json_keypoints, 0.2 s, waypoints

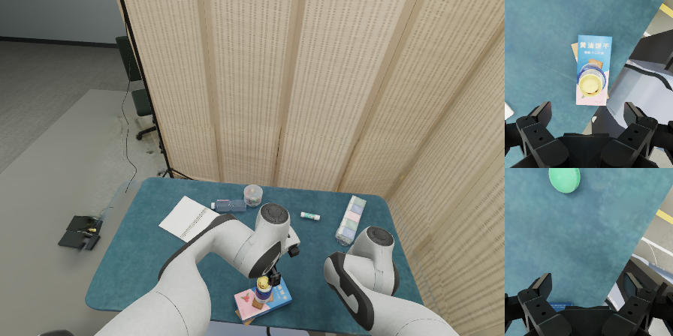R 298 -336 195, 0 0 -100, -91 -42 0, 85. L 279 -39 290, 0 0 -100, -89 -46 0, 85. Camera -74 9 1126, 70 2 -71, 6 -100 3
{"right": {"points": [297.6, -335.3, 314.8, 345.5, -313.6, 194.9, 250.5, -358.1, 194.8]}, "left": {"points": [279.2, -39.8, 410.4, 232.6, -63.6, 290.4, 325.4, -15.1, 290.4]}}

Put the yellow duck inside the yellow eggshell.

{"right": {"points": [297.5, -335.3, 314.8, 345.5, -313.8, 194.9, 250.4, -358.3, 194.7]}, "left": {"points": [274.6, -39.8, 412.6, 227.8, -63.2, 292.5, 322.1, -17.0, 292.7]}}
